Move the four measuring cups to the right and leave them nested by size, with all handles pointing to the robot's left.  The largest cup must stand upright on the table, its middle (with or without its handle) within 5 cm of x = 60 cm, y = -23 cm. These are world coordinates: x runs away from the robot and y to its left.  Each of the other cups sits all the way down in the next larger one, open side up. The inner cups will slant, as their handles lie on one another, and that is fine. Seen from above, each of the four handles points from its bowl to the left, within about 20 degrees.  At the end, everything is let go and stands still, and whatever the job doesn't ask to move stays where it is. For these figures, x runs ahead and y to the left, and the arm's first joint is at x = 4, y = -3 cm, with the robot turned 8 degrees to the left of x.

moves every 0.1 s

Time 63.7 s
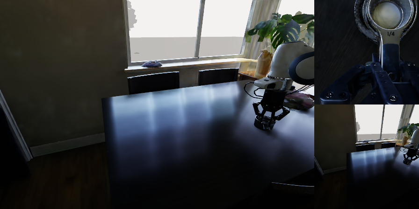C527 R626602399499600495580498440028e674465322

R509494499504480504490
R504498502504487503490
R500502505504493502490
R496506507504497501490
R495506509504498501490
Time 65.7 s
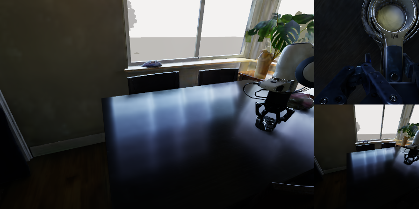C527 R628603399497600498588502452050e677465320

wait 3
R502503501501499498500
R503507501502499497500
R502508499502500497500
R501507497
R499504497
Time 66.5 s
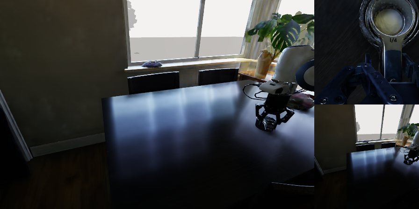C527 R629605400500600500588500452050e676465321

R499502497
R499501497500500500460
R499500497500500500460
R499500497500500500460
R499500497500499500464
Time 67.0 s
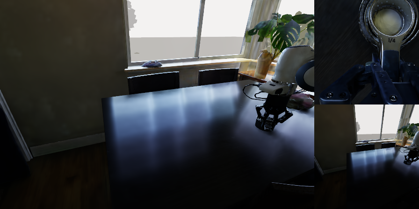C527 R629605400500600500588500452028e676465321

R499500497500499500471
R499500497500500500471
R499500497500500500472
R499500497
R500500497
R501500498
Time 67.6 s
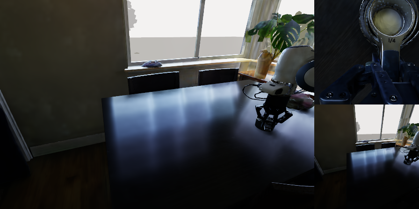C527 R629605399500600500588501453028e676465321

R501500498
R499500500499505500490
R497500503499511500490
R494500506499518500490
R491500510499523500490
R490500514499526500490
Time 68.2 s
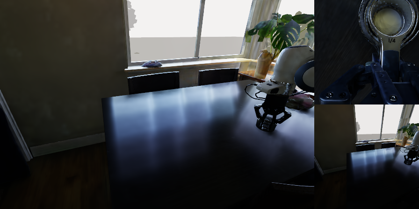C527 R627605399500600501581501441028e675465322

R489500517499527500490
R490500520499528500490
R491500522500527500490
R494500519500520500490
R496500518500517500490
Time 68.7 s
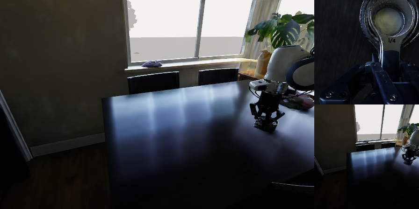C527 R624605403501600500556500417028e670465325

R497499518500516501490
R498499518499517501490
R498500517499514501490
R498500517500514501490
R497500518500514501490
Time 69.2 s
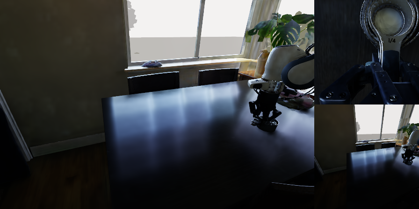C527 R623605406501600500541500409028e668466326

R497500516499510501490
R497500514499507501490
R498500511499504501490
R499500509
R499500509
